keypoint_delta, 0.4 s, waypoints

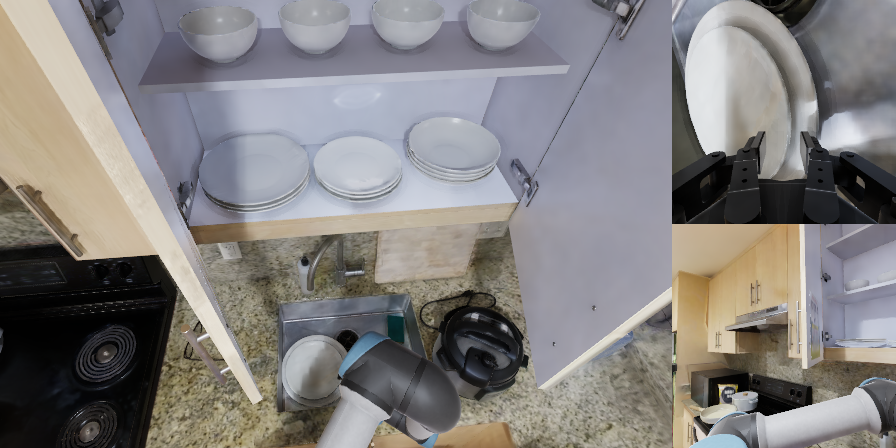R 37 1368 446, -56 81 19, 76 59 -26, 32. Camera 1432, 0 75 66, 100 0 0

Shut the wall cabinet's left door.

R516398481501491526502499514
